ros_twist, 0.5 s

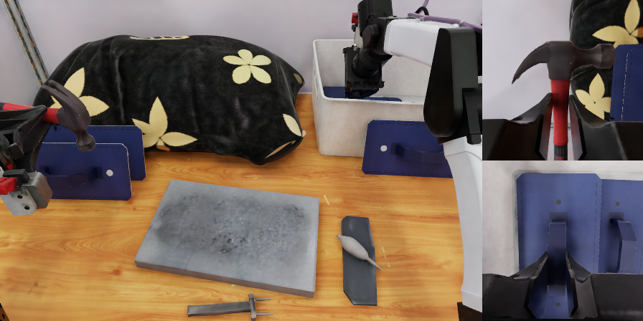R 607 -259 85, 67 -1 -74, -1 -100 0, 20. L 283 298 236, 75 -66 -1, -2 -1 -100, 22. Camera -155 -23 549, 75 4 -67, 3 -100 -2

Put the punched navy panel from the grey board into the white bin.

right_twist: {linear: {x: -0.001, y: 0.000, z: -0.008}, angular: {x: 0.00, y: 0.01, z: 0.00}}
right_gripper: {position: 0.000}
left_twist: {linear: {x: 0.000, y: 0.000, z: 0.000}, angular: {x: 0.00, y: 0.00, z: 0.00}}
left_gripper: {position: 0.000}
